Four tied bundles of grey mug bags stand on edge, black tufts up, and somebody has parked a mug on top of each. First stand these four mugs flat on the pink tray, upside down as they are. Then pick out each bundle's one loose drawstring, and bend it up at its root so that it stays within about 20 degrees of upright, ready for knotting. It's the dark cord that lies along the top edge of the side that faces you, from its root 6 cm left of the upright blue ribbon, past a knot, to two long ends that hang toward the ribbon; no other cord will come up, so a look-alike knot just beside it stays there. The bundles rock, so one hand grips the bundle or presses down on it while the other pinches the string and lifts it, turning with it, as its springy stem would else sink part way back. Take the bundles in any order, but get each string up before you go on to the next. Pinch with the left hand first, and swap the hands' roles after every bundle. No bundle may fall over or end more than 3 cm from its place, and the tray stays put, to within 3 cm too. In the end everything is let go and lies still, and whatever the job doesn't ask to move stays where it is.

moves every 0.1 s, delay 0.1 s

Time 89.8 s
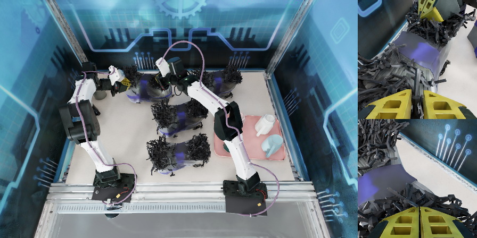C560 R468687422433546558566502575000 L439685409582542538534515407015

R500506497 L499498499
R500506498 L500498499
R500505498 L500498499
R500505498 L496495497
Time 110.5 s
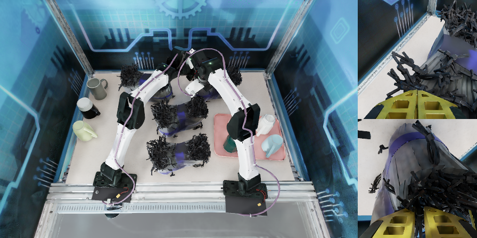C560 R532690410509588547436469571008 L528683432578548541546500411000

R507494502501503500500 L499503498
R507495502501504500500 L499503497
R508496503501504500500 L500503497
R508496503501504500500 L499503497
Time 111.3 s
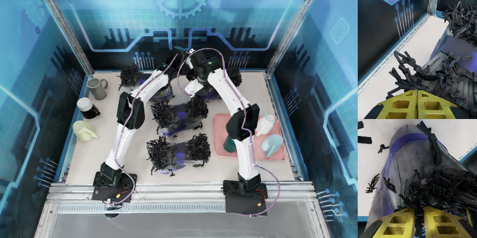C560 R532690410509588546436469571007 L528683432578548541547500411000

R505497503 L499503497
R504498503 L499503497
R504498503 L500503497
R504498503 L499503497
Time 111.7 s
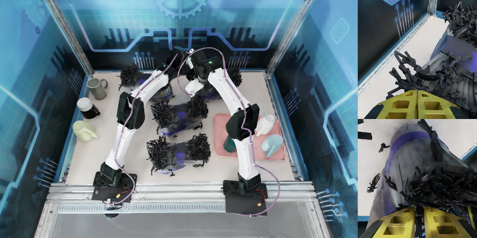C560 R533689410509588546437469572007 L528683432578548541547500411000

R503499503 L499503497
R503498502501501499514 L499503497
R502499502501501499511 L499503497
R502500501501501499507 L499503497
R503506499 L499503497
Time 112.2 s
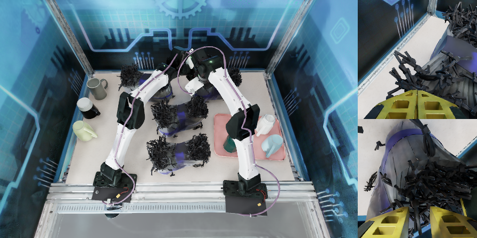C560 R532687411508587548438466571019 L528683432578548541546500411000

R503508498 L499503497
R503508497498500498500 L499503497
R502503495498500498500 L499503497
R501495493 L499503497
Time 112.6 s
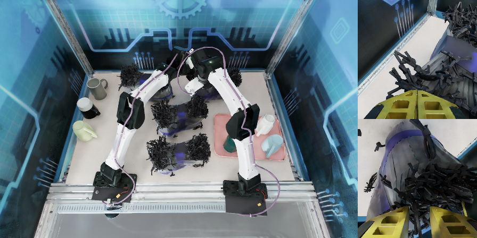C560 R532689410508588547438468572019 L528683432578548541546500411000

R501488492 L499492499500499501500
R501484491 L500482500501499500500
R501481489 L500473500504499498500
R500481489 L500468501507499496500
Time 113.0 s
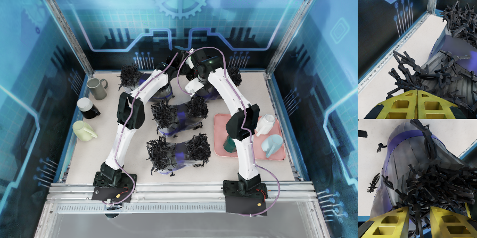C560 R532688410508588547438467572019 L528683431577550540546499411000

R501486488 L501463502510499494500
R503490490 L501463502510499493500
R504494492498500497500 L501458502511499493500
R504495494 L501455502511499492500
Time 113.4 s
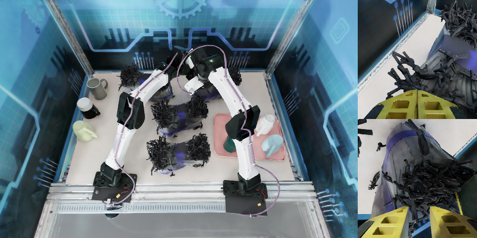C560 R531684409507588548438466571019 L528683431577549540546499411000

R503495495 L501452502512499492500
R503499496 L501449502513499491500
R503503495498500497500 L501446502514499490500
R502503496498500497500 L501443502514499490500
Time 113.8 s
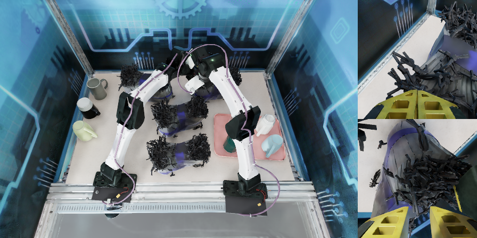C560 R532682408508587548438466571019 L528683431578548540546500411000

R501503498 L501441502514499490500
R501503499 L501441502514499490500
R500502501 L501441502514499490500
R500502501 L501441502514499490500
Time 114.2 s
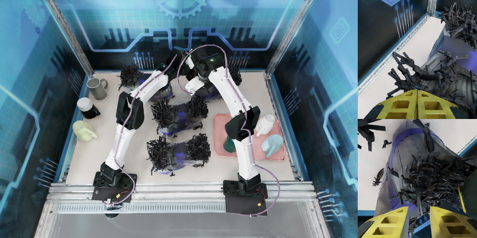C560 R532683407509588547438468572019 L528683431578548541546500411000

L501441502513499490500
L501441502513499490500
L501442502513499491500
L501444502513499491500
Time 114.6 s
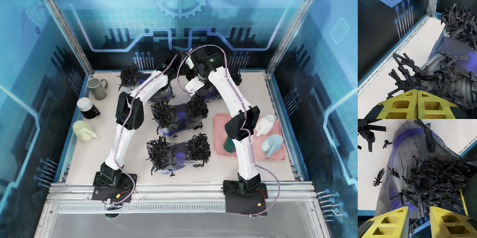C560 R532683407510588547438469572019 L528682431578547541547500411000

L501451503512499492500
L502465503509499494500
L502484504505499497500
L502499504
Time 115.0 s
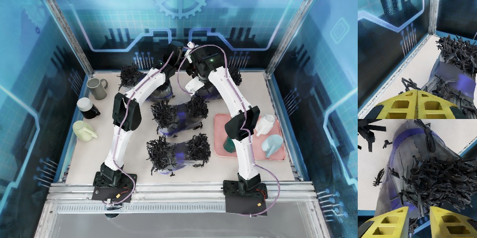C560 R532683407510588547438469572019 L528668431581536546547506412000

L501504503
L501504503
L501504503
L501504503
L501505503
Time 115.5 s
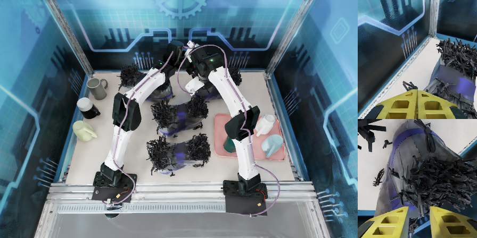C560 R532683407510588547438469572019 L528667431581535546547507412000

L501507502
L501510502
L501510501
L501510501
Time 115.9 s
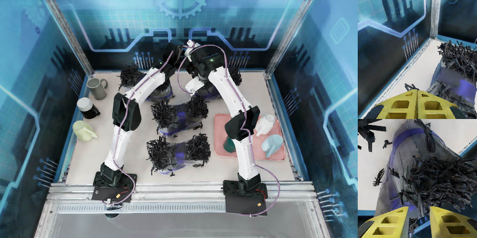C560 R532683407510588547438469572019 L528666431581535547548507412000

L501510501
L501509501
L501506500
L500503500
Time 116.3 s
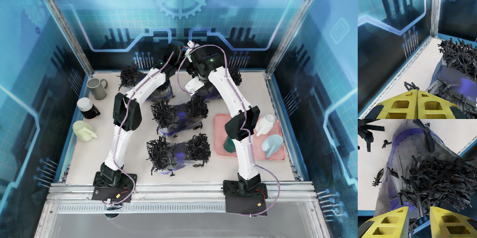C560 R532683407510588547438469572019 L528668432581536547548507412000

hold
hold
R500500493499503505500 L489501489500501504506
R501500486498506510500 L478503478500502507506
R502496479497508514500 L468504469500503511506
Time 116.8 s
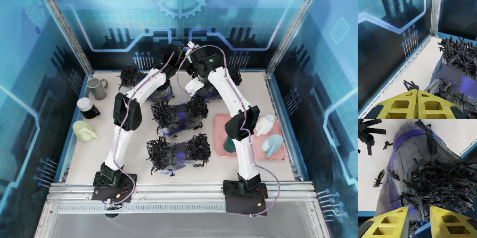C560 R533686406511589544438471573019 L528671431580538546548506412001

R500482476500509519500 L462488463503504511506
R499473477502510522500 L461472461507505510506
R500475477501511522500 L458471460507505511500
R499481485501508518500 L466479471505503508500
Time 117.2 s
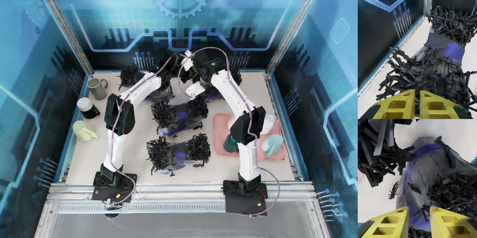C560 R533687399504592539447469579019 L521674420577548542543510410004

R497486484500508517495 L466489471503503510500
R497488482499508518495 L465497467501502512500
R497486478498510520500 L460499460500503514500
R497482483500508517500 L466493468501502511500
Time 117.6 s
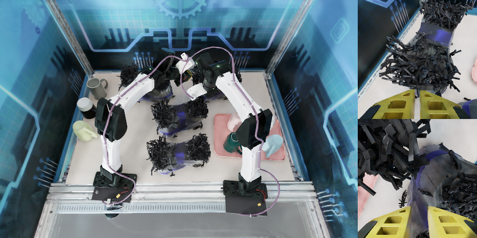C560 R533688394497593536457466584015 L514673412574554540538515409004

R496480483501508518500 L467488466502502511505
R495483481500508519500 L467490462502502512505
R495486477499509520500 L464495454500503514500
R495484483500508517500 L471495462500503511500
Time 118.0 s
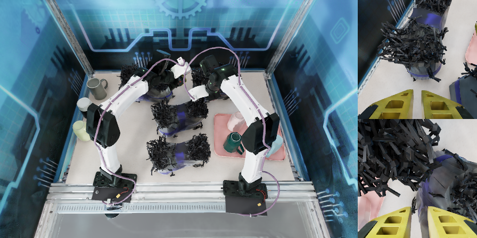C560 R533687388488593534468464588015 L507671404569561540535521409007

R493483483500508518500 L474492460500503511500
R492483482500509519500 L477494455499503512500
R493485477498510520500 L476495446498504514500
R493483483499507517500 L479495455499503511500
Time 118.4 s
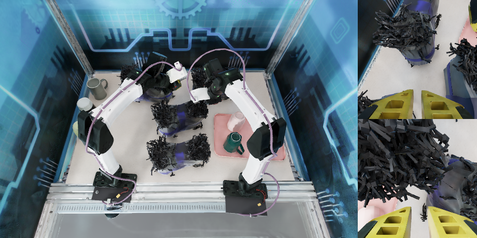C560 R532687383480592533479463591015 L502669394564567539531524408007

R491482483500508518495 L478495455499503511505
R490484481499508519495 L479498453499503513505
R489487476498509520500 L479499446498503514500
R490483482499507517500 L481499456498502511500
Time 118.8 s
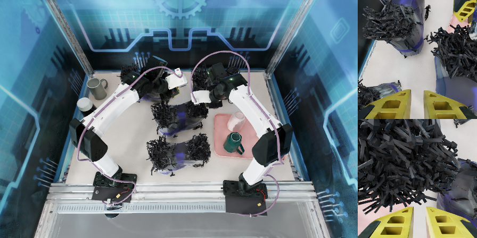C560 R531686376472591532492465593010 L500666381558573537524528407012

R487482482500507518500 L478500456498501511500
R485483480499508519500 L478504455498501512500
R484486473498509521500 L479506447498502513500
R485484480499507518500 L480505457498501510500
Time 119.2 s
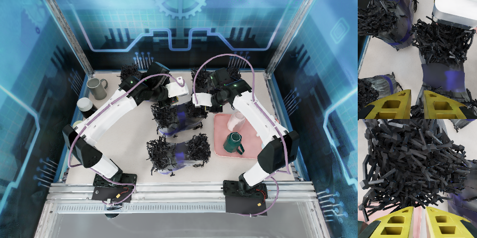C560 R530686372465588532503467594010 L499665371553577535519530407012

R482482479500506519500 L478506459498499510500
R480483478499507520500 L478509457498498510500
R480485472498507521500 L479511449498499512500
R482483479499506518500 L479508460498498509500
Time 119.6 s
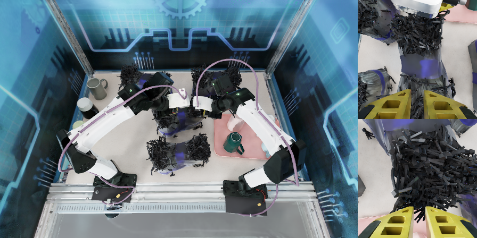C560 R527686365458585533514470594010 L498666358548581533513531406012

R481481479500506518500 L477508464499497509505
R480482477499507519500 L476512462499496509505
R479485470498508521500 L477515454499498511500
R483483477499506518500 L478511464499497509500
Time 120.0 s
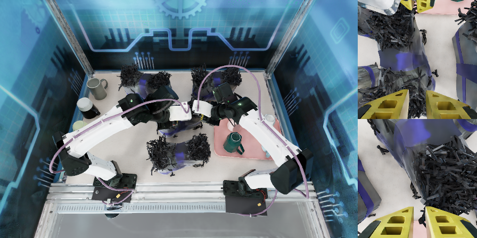C560 R523685358451580534524475594010 L498668346543584532508532406016

R482481478499507519500 L476511469499496508500
R480482477499507520500 L476513467500495509500
R478485469498508521500 L476516458500496510500
R482483478499506518500 L477512469500496508500
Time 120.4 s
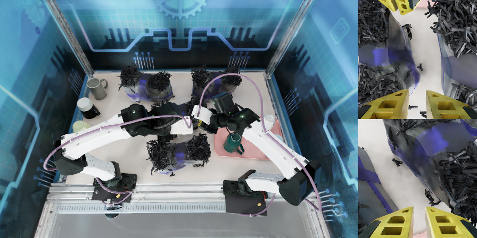C560 R519685349444575535533481592010 L498671333539587531503532405016

R483480480499508518495 L474513473500495508500
R483481481499510518495 L474513472501494509500
R481484473498510519500 L475515462501496510500
R486483481500509517500 L476513473501496509500
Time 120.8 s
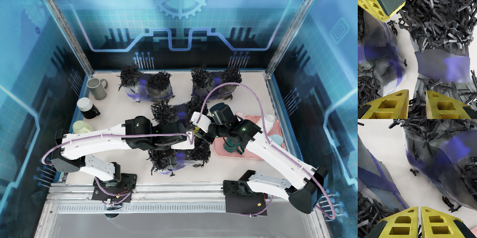C560 R514684340437569535539489591001 L498674321535589530500532405016

R488483486499511516496 L475516478501494510500
R488486486499511516500 L476519477502494512500
R487488482498511515500 L478521470502496514500
R490486486499509514500 L479519478502496513500
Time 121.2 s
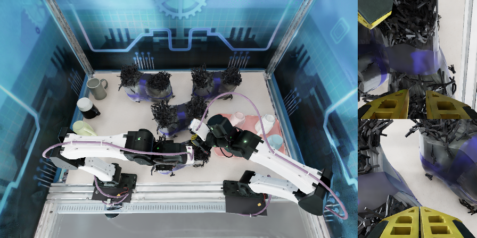C560 R511685332433564537545496589000 L497676309532590528498531405016

R495488497499509509500 L480520492503495510500
R498492503499508505504 L482520501504495508500
R500496503499505502500 L483523503504496508500
R500498502499503501500 L485522502504497507500
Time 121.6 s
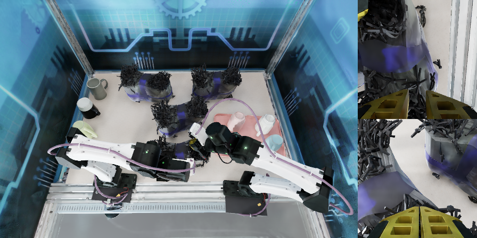C560 R510685329433563540551501586000 L496683303525593528497530405016

R500502501 L488515504503498505500
R501504500 L490509505503498504500
R501505499 L490505506503498503500
R501503499 L490505506503498503500
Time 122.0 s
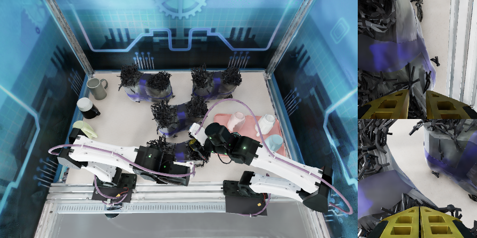C560 R510686330433563540552501586000 L495685302523593529497530405016

R503506499 L489505507503498503500
R503508498 L489505507503499504500
R504511498 L490503506503499503500
R504511498 L492500504
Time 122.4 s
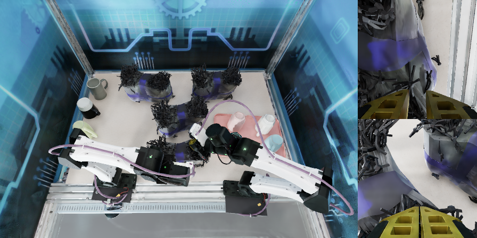C560 R509687330432561541552501586000 L495686303522593530497531405016

R504511497498501498500 L493499503
R504511497497501497500 L495499502
R505511497497501497500 L495498501
R505511497497501497500 L495498501
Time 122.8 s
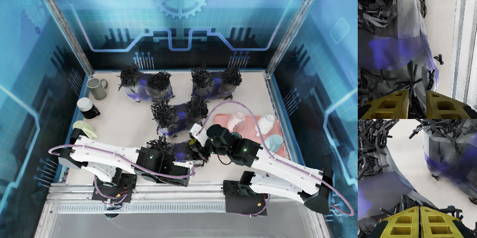C560 R509687330431560541552501586000 L494687303521592532498533406016

R505511497497501497500 L496498501
R505510497497501497500 L497499500
R504510497498501497500
R504510497498501497500
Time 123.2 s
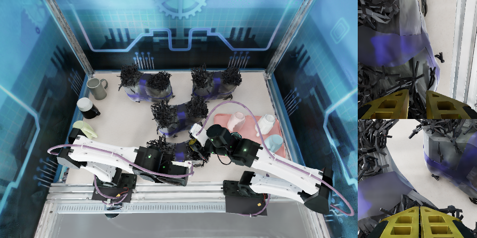C560 R509687330431560541552501585000 L493686304521592532498533406016

R505510497498501497500
R505510497497500497500
R505510497497500497500
R506510496497500497500 L501505503
R507510495497500497500 L502509506
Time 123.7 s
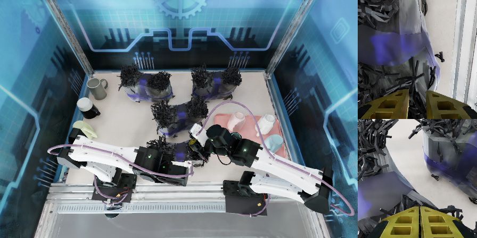C560 R509687330431560542552501585000 L493687304521593532497533406016

R507510494497500497500 L503509507
R507510494497500497500 L507507506
R507510495497500497500 L510505505499501497500
R508510495497500496500 L511505505499501496500
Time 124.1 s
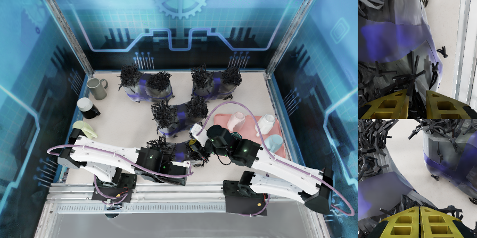C560 R510687330431559542553501585000 L491690305517593533497534406016

R507510495497500496500 L511506505498501496500
R507510495497500496500 L511507504498501496500
R507510496497500496500 L512505503498501496500
R507510496497500496500 L510504502498501497500
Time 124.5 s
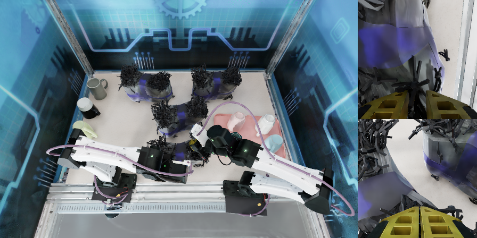C560 R510687330431559542553501585000 L492692307518593533497534406016

R506509496497500497500 L509503501498501497500
R505508496497500497500 L509503500498501497500
R504508496498499497500 L510503500498501497500
R504508496498499497500 L510503500
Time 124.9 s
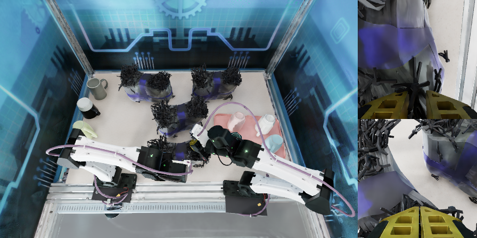C560 R510687330431559542553502585000 L492692307518593533496534406016

R504508496498499496500 L509502499
R503508497498499496500 L509502499498500497500
R503508497498499496500 L508502498
R503508498498499497500 L506502498
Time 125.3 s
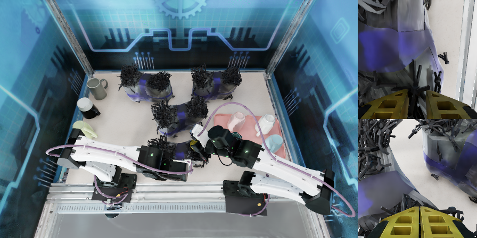C560 R510687329431559542553501585000 L493692307519593532496533406016

R503508497498499496500 L503501499
R503508497498499496500 L498501499
R503508497498499496500 L495501500501500503500
R503508497498499497500 L495501500501500504500
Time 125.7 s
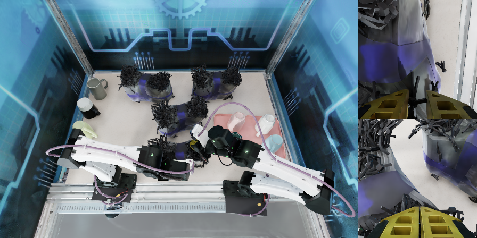C560 R510687329431559542553501585000 L495692307523592531498532405016

R503508497498499497500 L495501500501500504500
R503508497498499497500 L495500500501500503500
R503508497498499496500 L496499500
R503508497498499496500 L496499500
R503508497498499496500 L496499501
R503508497498499496500 L496499501
R503508497498499496500 L497499501
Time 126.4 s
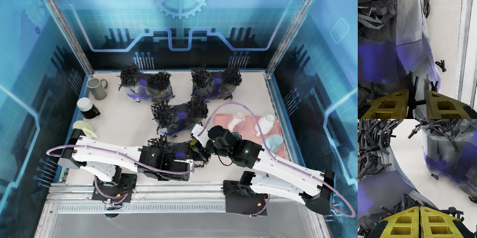C560 R510687329431559542553501585000 L495693307522593531498532405016

R503508498498499496500 L497499501
R503508498498500496500 L498499501
R503508497498499496500
R503508497498499497500
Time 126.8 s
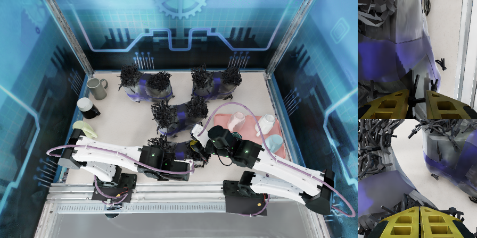C560 R510687329431559542553501585000 L495693307521593531497532405016

R503508498498500496500
R503508498498499496500
R503508497498499496500
R503508498498500496500 L501499502
R503508497498499497500 L500498504
R503508498498500496500 L501498504
R503508498498500496500 L501499503
R503508498498499496500 L501498503500501499495
R503508498498500496500 L501499503500501499495
